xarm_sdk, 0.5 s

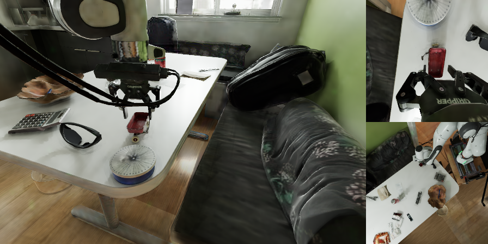R 540 -100 47, -1 0 -100, -63 77 1, 72. Camera 263 -508 317, 66 55 -51, 65 -76 3
arm.set_servo_cartesian([539.6, -100.1, 46.7, 179.6, -0.3, -140.7])
arm.set_gripper_position(688)

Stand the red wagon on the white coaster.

arm.set_servo_cartesian([544.6, -101.4, 39.8, 180.0, 0.1, -141.1])
